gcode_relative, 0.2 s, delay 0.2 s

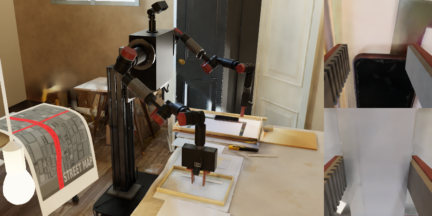R 499 -633 50, 0 0 -100, -100 2 0, 40. L 565 196 69, -9 0 -100, 9 -100 0, 39. Base. Head 0 58. Camera 795 -1902 853, -32 88 -34, 94 34 0

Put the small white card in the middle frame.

T1 G91 G1 X0.7 Y-0.1 Z-7.5 A0.6 B-0.2 C-0.1 S53.6
T2 G91 G1 X0.0 Y0.0 Z0.0 A0.0 B0.0 C0.0 S40.0
